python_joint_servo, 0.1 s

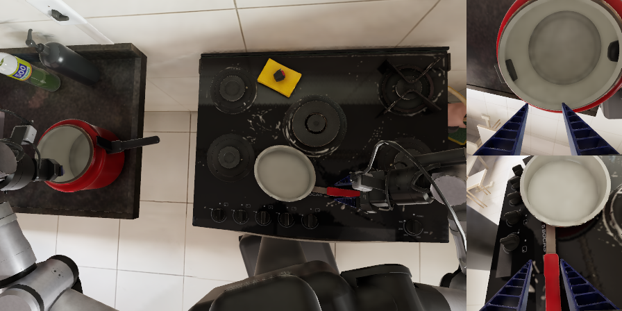R joints 25 -48 -29 -122 -106 91 -146, 178 -254 35, 12 77 -62, 88 -37 -29, 43. L joints -94 70 -63 -47 78 99 106, 478 482 198, 11 22 -97, -25 -94 -24, 50. Camera 280 -100 896, 11 12 -99, -31 -94 -15
right.servo_j([0.431, -0.838, -0.514, -2.137, -1.853, 1.582, -2.555])
right.gripper.move(0.043)
left.servo_j([-1.632, 1.229, -1.102, -0.813, 1.355, 1.737, 1.852])
left.gripper.move(0.050)

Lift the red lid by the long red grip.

right.gripper.move(0.042)
left.gripper.move(0.048)
